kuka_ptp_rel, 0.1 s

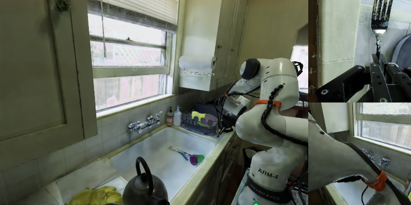R joints -73 41 10 -105 28 149 -9, 336 -576 41, 36 6 -93, 92 15 36, 9. Camera 13 621 609, 64 -72 -28, -74 -67 3

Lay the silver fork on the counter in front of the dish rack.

PTP_REL {A1 0.03, A2 0.24, A3 0.02, A4 0.05, A5 0.06, A6 0.30, A7 -0.28}
GRIP(0.5)
